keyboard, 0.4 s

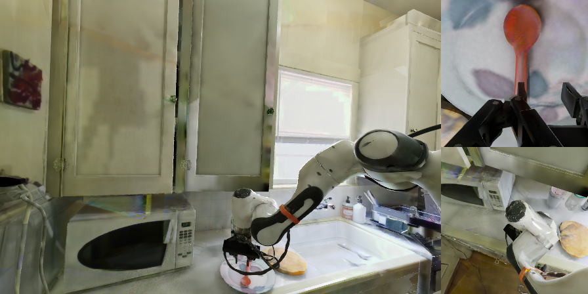R 118 499 763, 8 95 30, -96 -1 27, 45. Camera 549, 0 1 100, 100 -5 0

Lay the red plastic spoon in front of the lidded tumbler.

> d2 f11 s5 k1
